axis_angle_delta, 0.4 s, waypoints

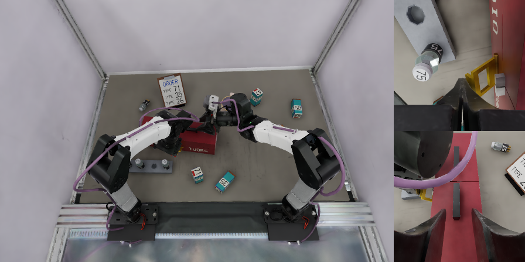R 319 36 170, 17 95 -25, 99 -17 0, 37. L 235 151 72, 7 28 -96, 94 -35 -3, 0. Camera -157 10 965, 49 4 -87, 0 -100 -5

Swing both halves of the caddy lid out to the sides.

right position: 0.2 0.7 -0.1; rotation: 0.33 0.48 -0.81 0.2; gripper: 3.6
left position: 1.9 1.6 6.6; rotation: -0.90 0.12 0.42 7.7; gripper: 1.5
